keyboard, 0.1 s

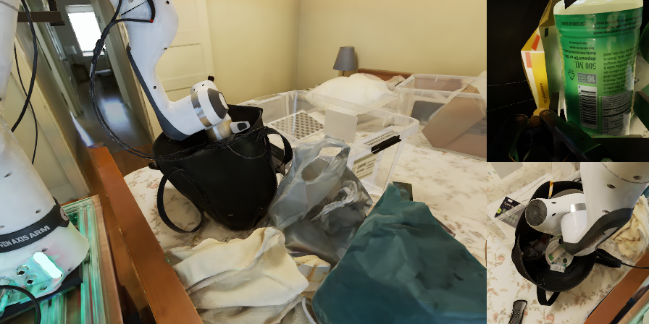R -10 461 625, 35 88 -32, -88 43 22, 75. Camera 545, -2 51 86, 100 4 0

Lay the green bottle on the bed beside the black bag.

> x1
